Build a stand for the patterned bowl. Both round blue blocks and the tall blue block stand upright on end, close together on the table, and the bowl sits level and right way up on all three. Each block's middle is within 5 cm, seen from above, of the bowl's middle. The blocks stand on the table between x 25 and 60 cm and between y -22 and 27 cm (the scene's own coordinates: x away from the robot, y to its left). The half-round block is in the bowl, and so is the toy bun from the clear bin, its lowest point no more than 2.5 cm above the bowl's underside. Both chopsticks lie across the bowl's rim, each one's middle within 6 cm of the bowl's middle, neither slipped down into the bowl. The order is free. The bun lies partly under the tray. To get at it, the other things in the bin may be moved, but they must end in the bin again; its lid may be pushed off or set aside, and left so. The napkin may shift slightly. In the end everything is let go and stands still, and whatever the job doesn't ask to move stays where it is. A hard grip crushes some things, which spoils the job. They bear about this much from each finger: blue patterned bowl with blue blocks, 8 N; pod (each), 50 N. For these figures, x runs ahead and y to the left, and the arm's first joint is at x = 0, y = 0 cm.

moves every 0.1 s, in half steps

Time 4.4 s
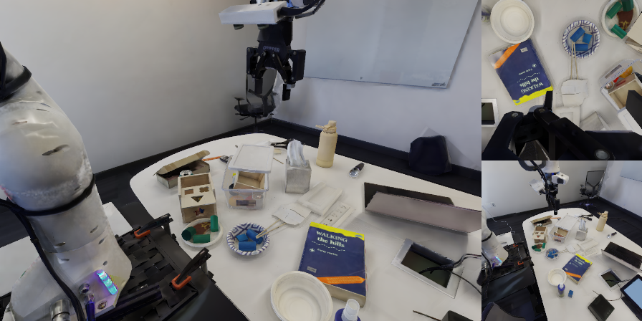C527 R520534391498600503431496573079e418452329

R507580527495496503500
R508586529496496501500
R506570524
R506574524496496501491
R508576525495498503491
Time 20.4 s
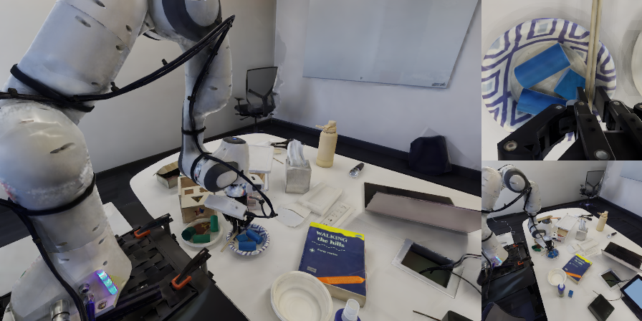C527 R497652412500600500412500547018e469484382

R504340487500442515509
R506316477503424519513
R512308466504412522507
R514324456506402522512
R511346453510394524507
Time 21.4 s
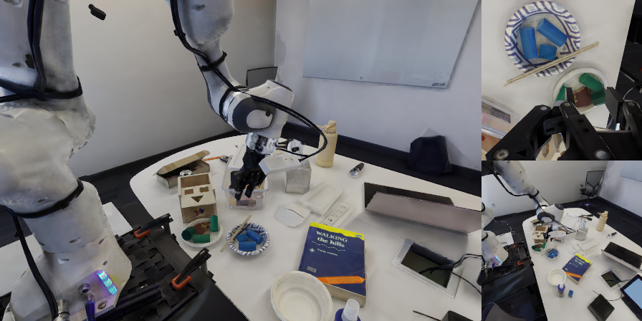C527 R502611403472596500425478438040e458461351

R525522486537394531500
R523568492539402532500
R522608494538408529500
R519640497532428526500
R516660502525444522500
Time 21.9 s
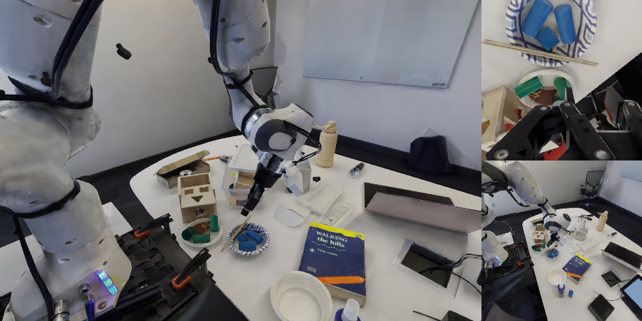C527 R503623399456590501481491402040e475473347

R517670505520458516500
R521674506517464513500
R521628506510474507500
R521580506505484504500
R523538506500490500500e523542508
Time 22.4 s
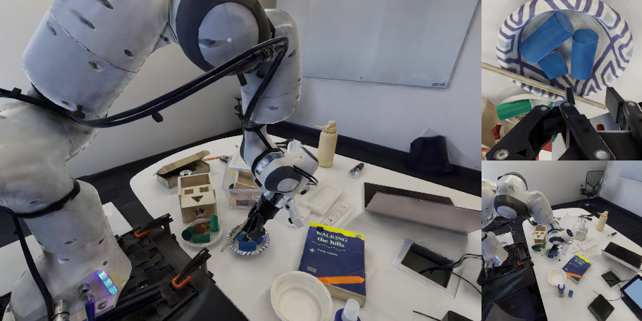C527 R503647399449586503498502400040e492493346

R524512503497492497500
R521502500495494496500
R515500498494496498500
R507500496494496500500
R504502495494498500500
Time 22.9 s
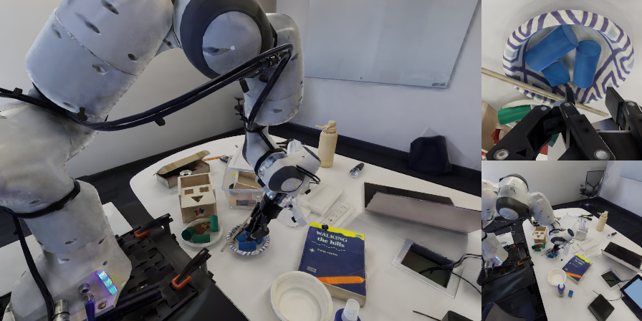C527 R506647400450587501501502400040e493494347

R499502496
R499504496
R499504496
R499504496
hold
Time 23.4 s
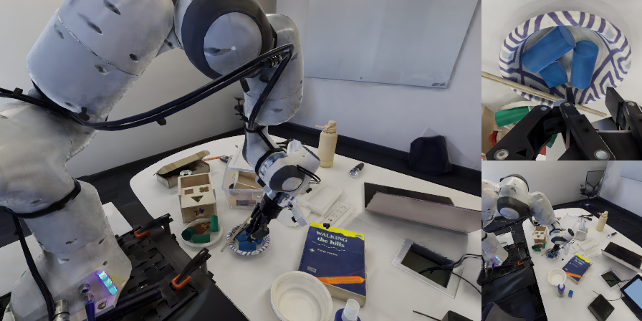C527 R506648399450587499501500400040e493495348

hold
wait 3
R499518504
R499534504
R499540504
R501544504
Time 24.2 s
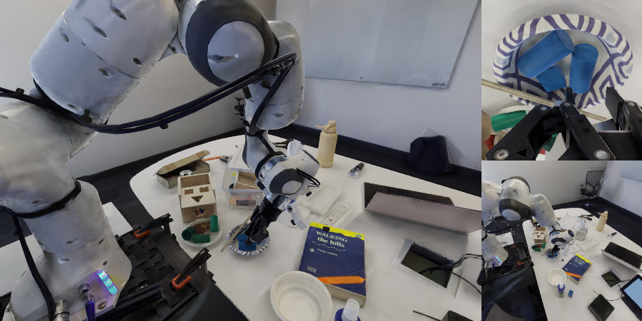C527 R505651399449586498501499400040e494497348

R502544507e519540491
R506538508e518538486
R506530508
R506526510506502500500
R506522510506502500500
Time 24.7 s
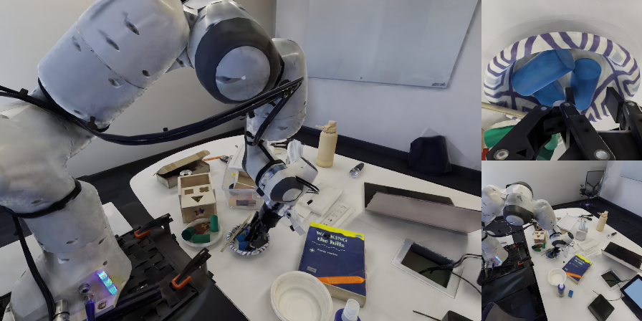C527 R505657399449586496503497400040e496502349

R506522510507502498500
R504522509507502498500
R504516507507504498500
R504512507505504497494e508516479
R505508505505504497494e506512479
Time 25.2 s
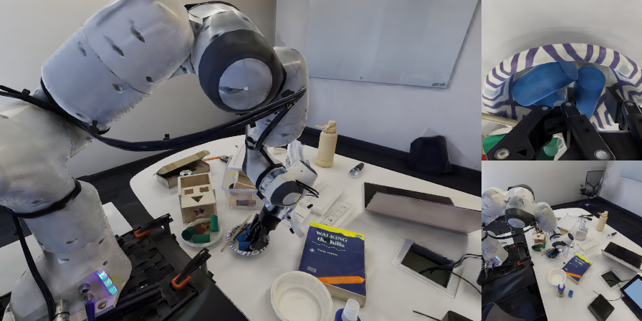C527 R505660399450586496503497400036e497505348

R504504507504504499495
R502502509506504500500
R501500511506504500500
R502500509506502500500
R500500506
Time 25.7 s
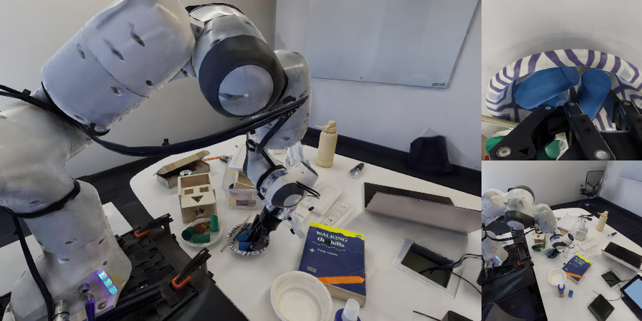C527 R506660399450586498502499400033e498506347

hold
hold
hold
hold
hold
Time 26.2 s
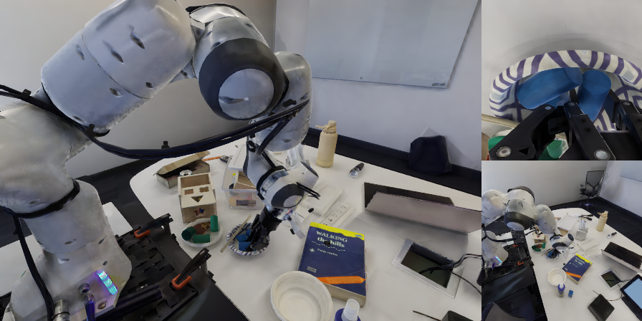C527 R506660400450586500501500400033e498507346

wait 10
R501498498500500500467
R501498498500500500467
R501498498500500500471
R501498498500500500471
R501498498500500500471
hold
hold
hold
hold
R501468498
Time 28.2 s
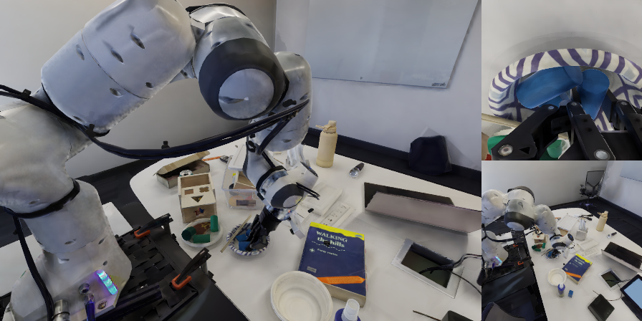C527 R505660400450586500501500400029e498505346

R501436498498502499490
R499412481471524498490
R495394465443548497490
R491396450417568492490
R489406441402578487490
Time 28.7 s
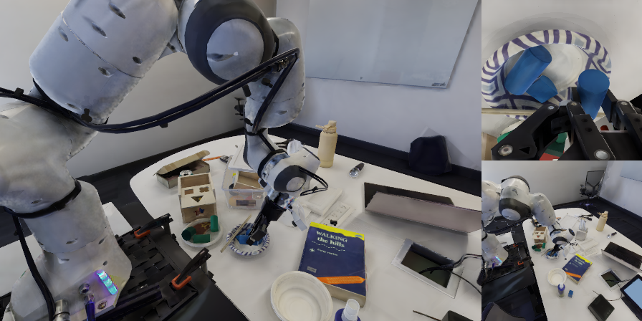C527 R507648395451586489479476405029e492495350

R486424438394584479490
R487440434393586473490
R487460428394586464490
R488474422393586460490
R491492421392584454490
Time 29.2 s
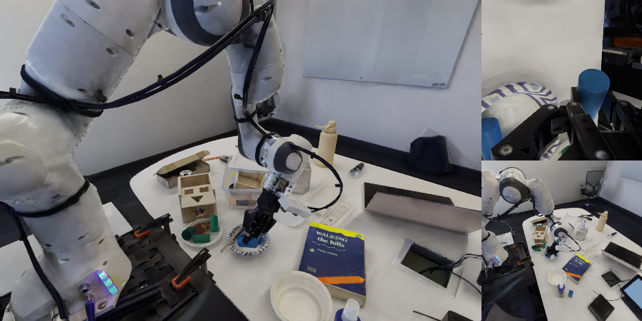C527 R505639383453580462436440453029e484488364

R497502422392580447490
R503516430394574440490
R506532435393568435490
R506550435393562431490
R506564435392558426490
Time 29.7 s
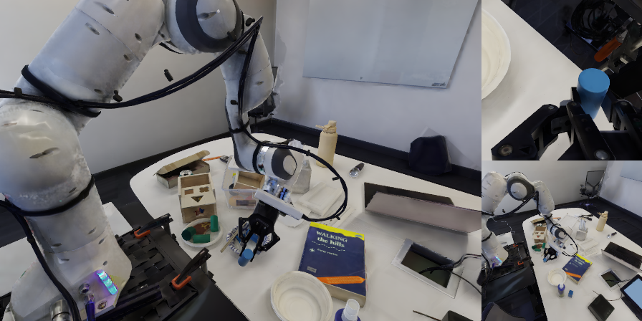C527 R503640368455563437411468532029e480494378

R503582443416540444490
R501594451440524463490
R503584466462514479490
R508572479477508487490
R513548491486504492490
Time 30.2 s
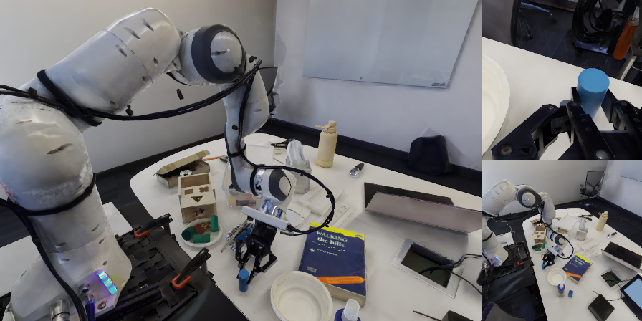C527 R501652361456552427413495549029e481509388

R513530499489502495490
R510518503491502495490
R506514502491502495490
R502514499490502497490
R501514498490502497490
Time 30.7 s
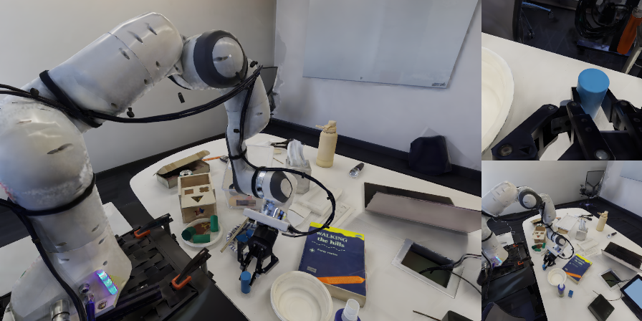C527 R503654361457552426413498549029e482511388

R501512496490502497490
R501508498492500500490
R500504500
hold
hold
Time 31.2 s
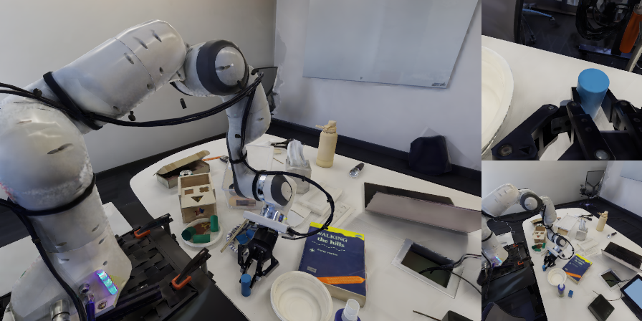C527 R503656360457549424413500550029e482515389

R499496502
R500496500
R498496499
R498496499
R498496499
R498496499
R498496499
R498496499502500501514
R498496499502500501511
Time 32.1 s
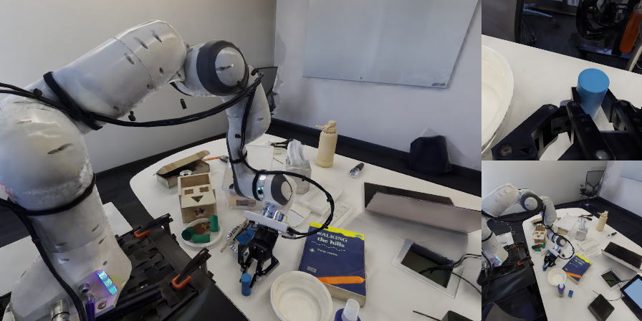C527 R503656361457549424413500549032e482515389

R498496499502500501511
R498496499
R496496499
R496498499
R497498497
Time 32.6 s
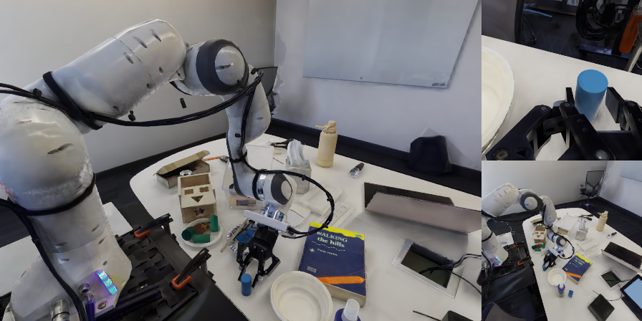C527 R503655361457549424413500550040e482514389

hold
hold
hold
R502504501
R516488525
R528472549502502499500
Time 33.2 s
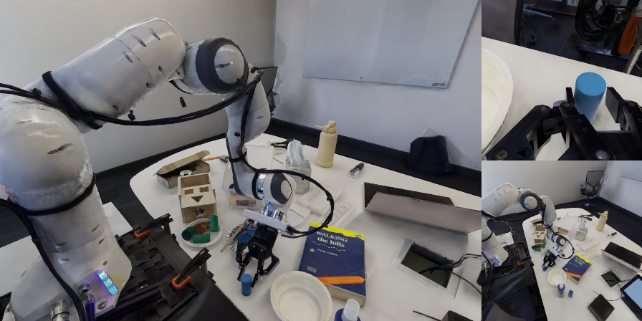C527 R503654361457550424413500549040e482513389

R533458569507516483500
R532448579512530470500
R520446576516548459500
R510450569517558453500
R499456558519566453500
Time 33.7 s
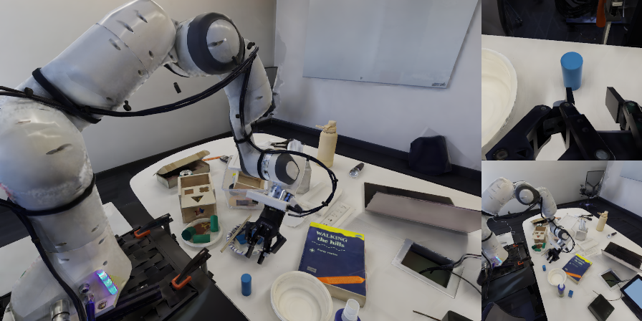C527 R509646375455565439426511566040e480502386

R494462550519570455500
R492468552518574459500
R493472554516576463500
R494480560517578469500
R494486565516578473500
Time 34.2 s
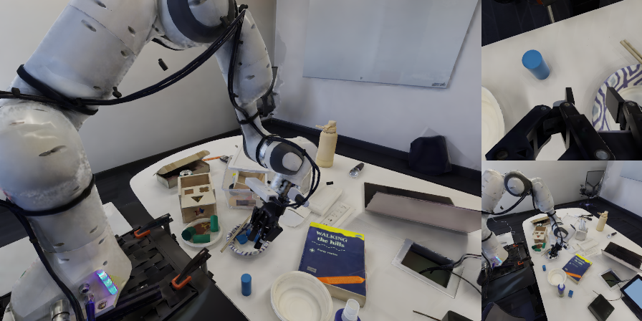C527 R509641386451582469465514593040e477489378

R495494569516580480500
R497500572514582485500
R499506570515584492500
R504510569516584496500
R505516566516582502500
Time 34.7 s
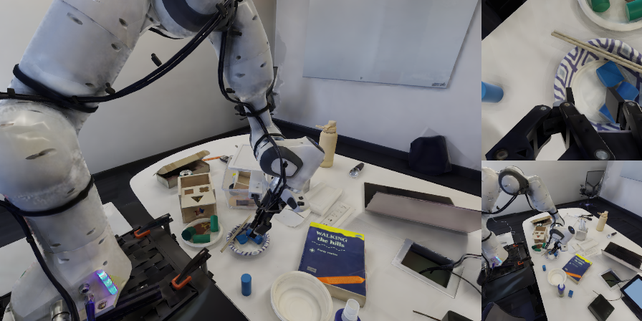C527 R509641398451587503514504599040e478485372

R505520564517582507500
R506524560515582513500
R509532558516582519500
R509540558516578525500
R511546559516578531500
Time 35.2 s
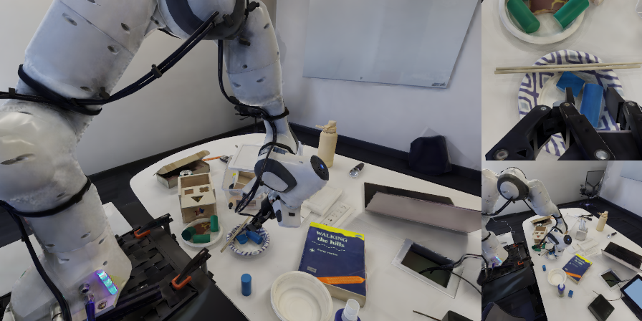C527 R508643408453580538559497581040e483487365

R512542545510556524500
R516534531506534516500
R518526526502518509500
R518518526500512506500
R516516525501510504500
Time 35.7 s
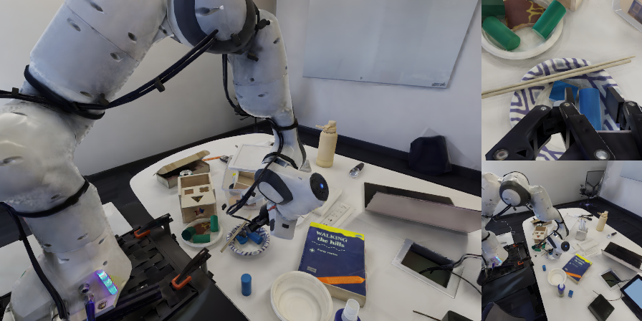C527 R508646411454575548572499570040e487491362

R515516521501508504500
R513516514501506504500
R506514508
R503510505
hold
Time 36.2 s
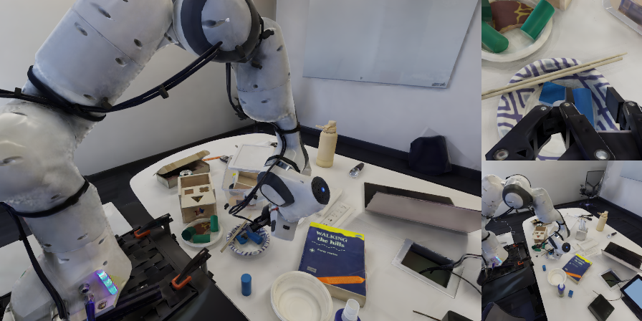C527 R510648413455574550574500567040e489494362

hold
R499496498
R499494496
R497494497
R497494497
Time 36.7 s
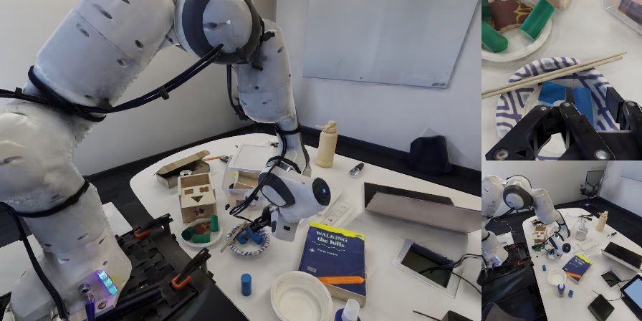C527 R510648413454574550574501567040e489494362

R498494499
R499494498
R499494498
R499494498
R499494498
R497496497
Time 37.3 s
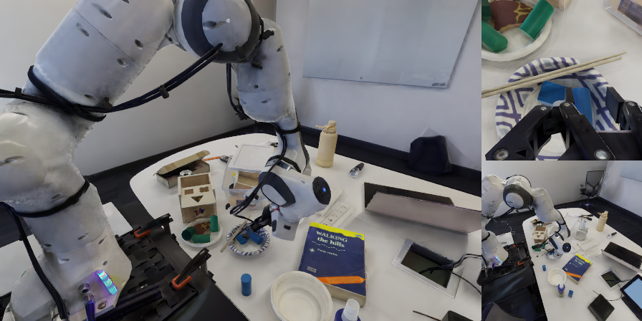C527 R511648413454574549574500568040e489494363

R495498496
R495498496
R494500498
R496498499
hold
hold
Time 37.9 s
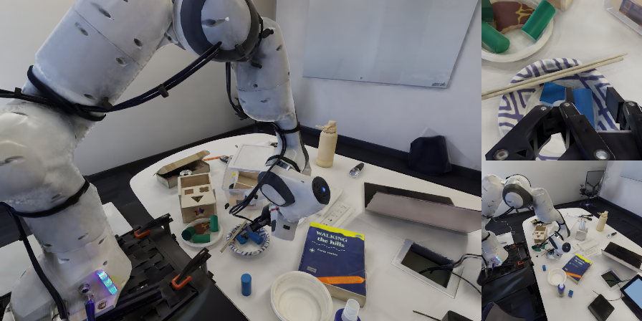C527 R510648413454574549574501568040e488494363

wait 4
R500520500
R500536500
R500542500
R502552501
R506556502
R513556504
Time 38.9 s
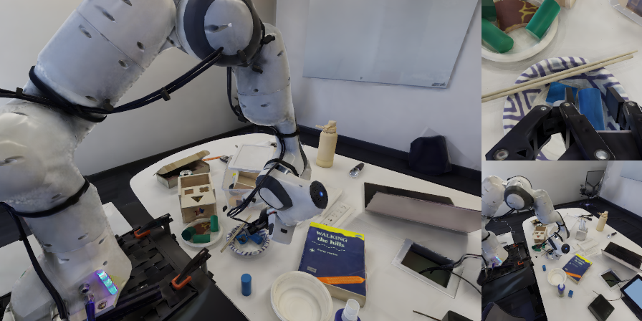C527 R508650412453573549574503567040e489495363

R517550507502498494500
R519548507502498494500
R516546509504498495500
R516546509504498495500
R516548509504498495500
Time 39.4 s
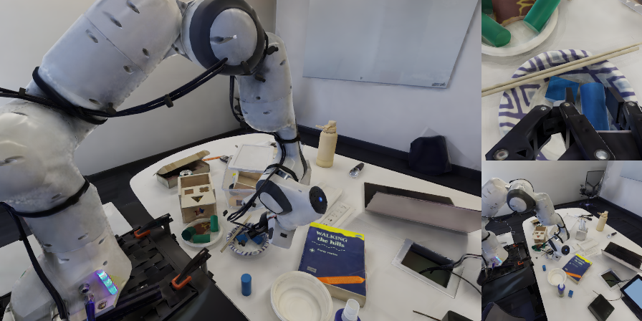C527 R508655412453574549574503567040e491499364

R516542509504498495494
R516536509504498495494
R514532508504498493495
R514528508504498493500
R510524507504498495500
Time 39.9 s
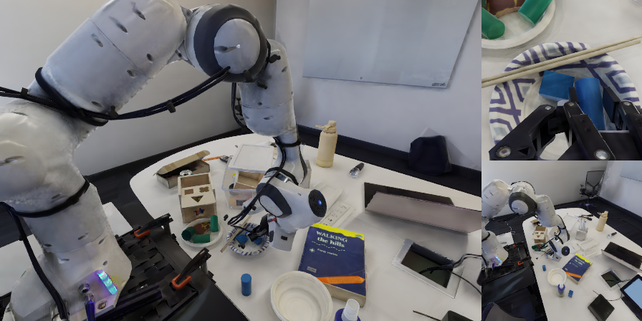C527 R509657412454574549574502567033e492501364

R507516506
R505508504
R504500501
R502496499
R502494499
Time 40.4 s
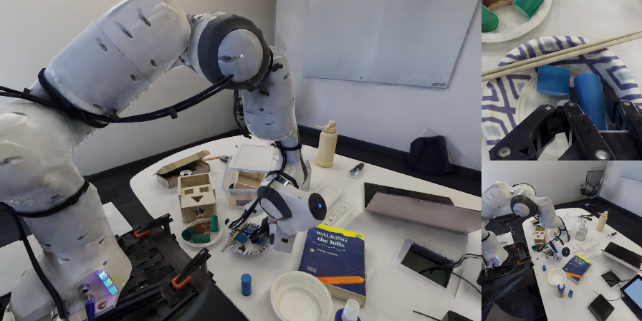C527 R510660413455574550574500568033e493504364

R501494498
R498496499
R496496499
R496496499
R496496499
R498496499
R498496499
R499496498
R499496498
R499496498
R499496498
R497496497
R497496497
R497498497
R497498497
R497498497
R497500497
hold
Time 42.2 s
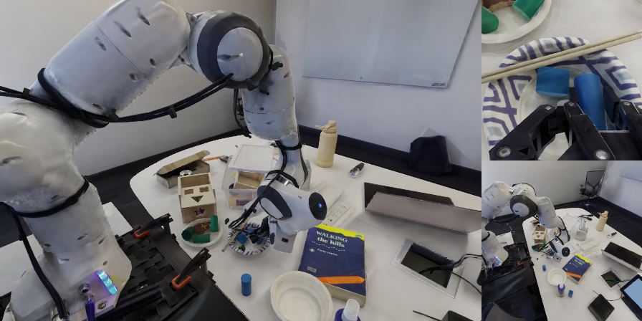C527 R510659413455574550574500567033e493503363

hold
hold
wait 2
R500500500500500500467
R500500500500500500467
R500500500500500500470
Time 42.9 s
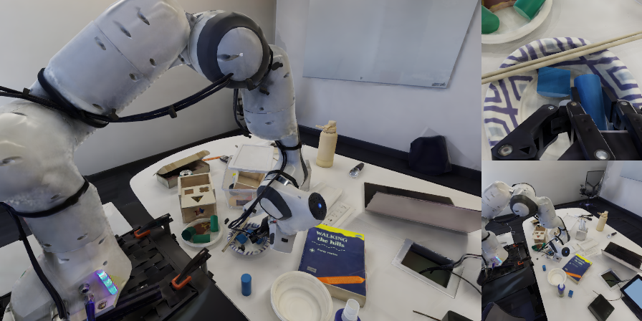C527 R510659413455574550574500567029e492502364

R500500500500500500471
R500500500500500500471
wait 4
R500472500
R500442500
R502412494483504502490
R499390489467510505490
R496398476449514505490
R492414469439518504490
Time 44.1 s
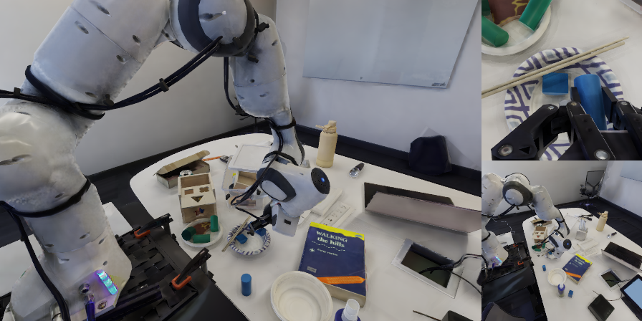C527 R512646411456581540577510563029e485491366

R489442456433522502490
R492466446432524500490
R499486435430526497490
R505496431431528493490
R509502430430528489490
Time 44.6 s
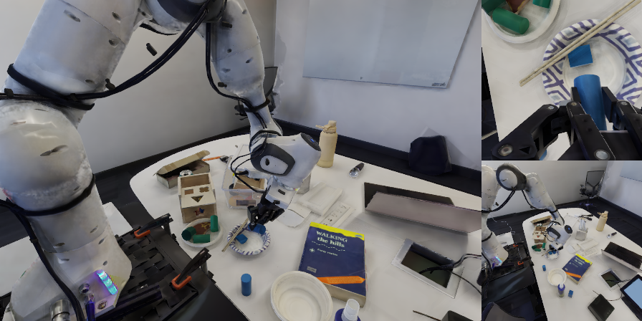C527 R512640400460591508585533541029e472483377

R510504432431528487490
R512506435432528483490
R511510437434528484490
R511516437433526481490
R514522435433526481490
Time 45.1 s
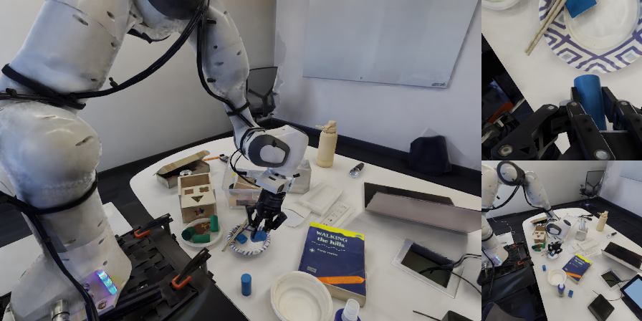C527 R512639388468592477593535510029e463484388

R517528438431524479490
R522532444432524477490
R527536447431522473490
R530540450431520471490
R530552450430518468490
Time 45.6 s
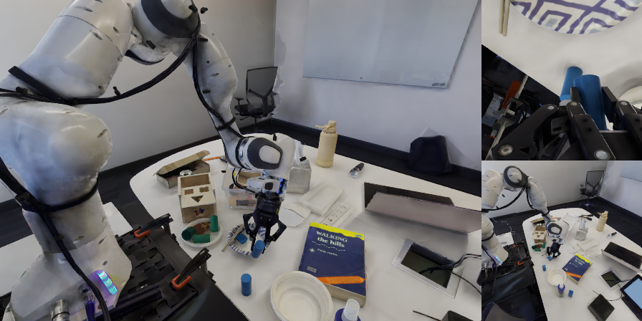C527 R512642377474581448596519482029e456495401

R531562448432516467490
R527578454447508475490
R526590459463502484490
R522584473477498492490
R520574487487498496490
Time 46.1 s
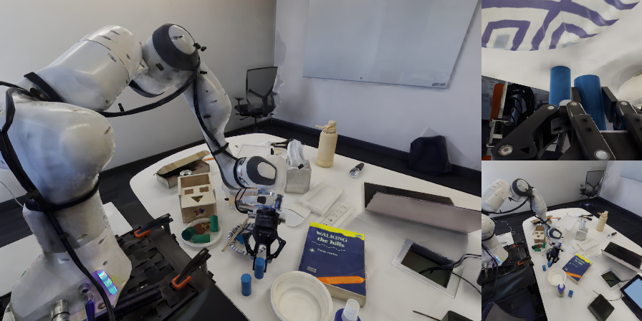C527 R514652368480568429597501474029e452513411

R516554500494500498490
R511540511
R506530514
R505526514
R503526511
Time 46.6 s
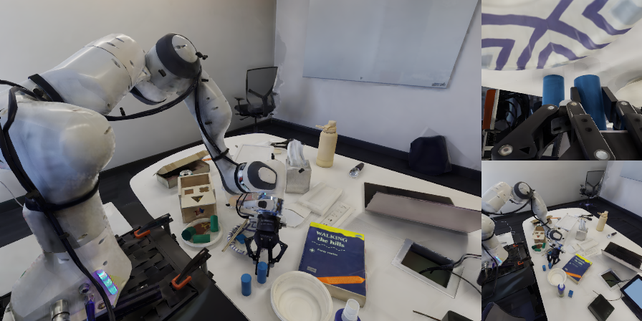C527 R515655368482567428597499475029e452518412

R501524511
R500524506
R499518504
R499510502
hold
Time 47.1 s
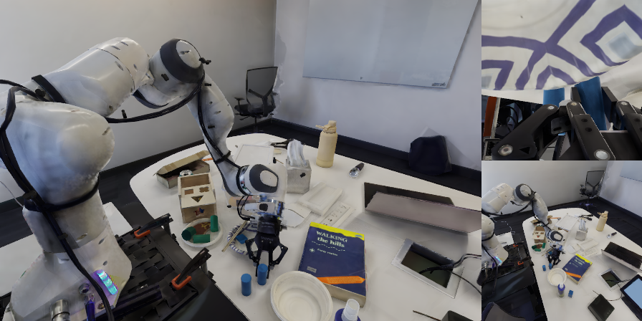C527 R516659369480567428597500474029e454520411

hold
R498496501
R498496499
R498496499
R498496499
R498496499
R498496499
R498496499
R498496499
R498496499500500500514
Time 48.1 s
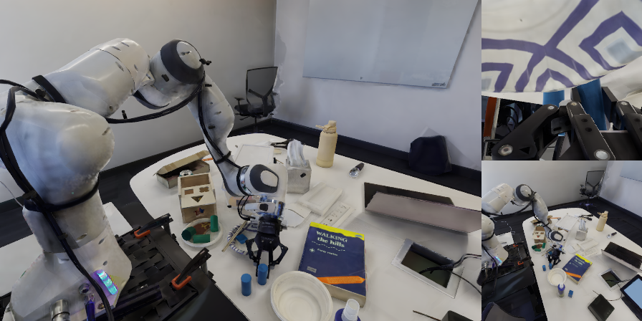C527 R516659369480567428597500474029e454520411

R498496499500500500511
R498496499500500500511
R498496499
R498496499
R498496499
R498496499
R498496499
hold
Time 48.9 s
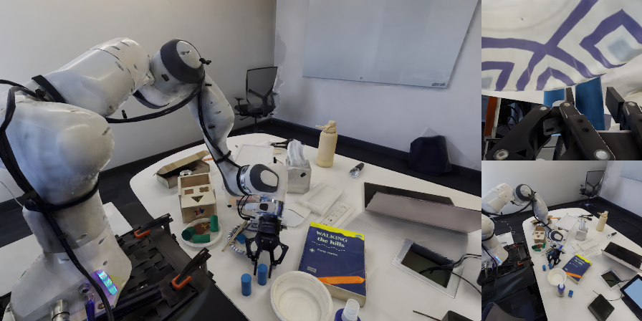C527 R515658369480567429596500474040e454520411

hold
hold
R507478521
R513458543
R525424553511488511500
